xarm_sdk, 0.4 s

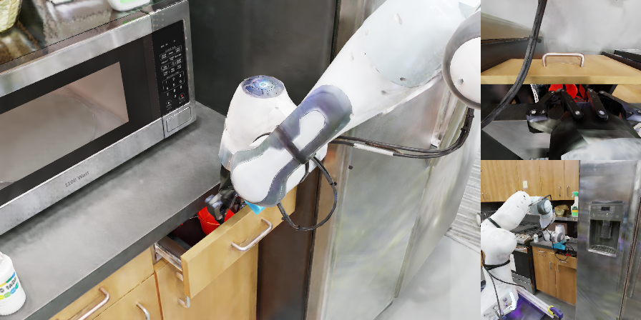R 713 108 -54, 22 4 -97, -12 99 2, 40. Camera 101 603 720, 59 -51 -63, -66 -75 0
arm.set_servo_cartesian([713.0, 108.0, -53.6, 179.0, 13.1, -173.3])
arm.set_gripper_position(381)

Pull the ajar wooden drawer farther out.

arm.set_servo_cartesian([640.2, 96.1, -49.4, 179.9, 11.8, -173.0])
arm.set_gripper_position(382)
